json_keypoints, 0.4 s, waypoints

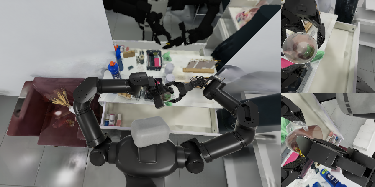R 389 -127 136, -19 79 -59, 86 43 29, 92. L 379 -138 155, 5 -53 -85, -24 82 -52, 79. Camera 58 32 1018, 36 2 -93, 6 -100 0
{"right": {"points": [412.5, -221.9, 206.0, 341.5, -151.3, 119.4, 437.1, -103.6, 152.0]}, "left": {"points": [372.4, -75.4, 256.5, 367.1, -98.0, 128.9, 390.8, -178.9, 180.5]}}

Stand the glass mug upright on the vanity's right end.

{"right": {"points": [410.9, -215.9, 200.3, 339.3, -145.9, 113.6, 435.5, -97.7, 145.8]}, "left": {"points": [372.5, -75.2, 256.6, 372.2, -114.9, 139.8, 386.0, -161.9, 169.8]}}
